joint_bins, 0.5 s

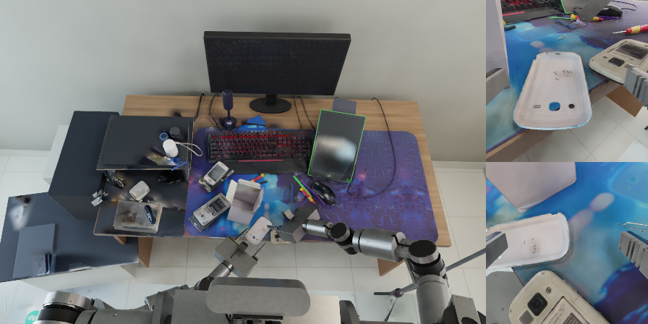R joints 148 -76 -27 62 -21 -1 -68, 450 -83 59, 36 65 -67, 74 -64 -22, 78. L joints -81 -104 148 -62 -68 -25 76, 380 4 39, 76 -58 -28, -61 -79 0, 78. Camera -44 12 1402, 48 3 -87, 4 -100 -1

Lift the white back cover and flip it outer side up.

135 137 123 145 128 122 131 255 124 126 131 143 139 120 108 255
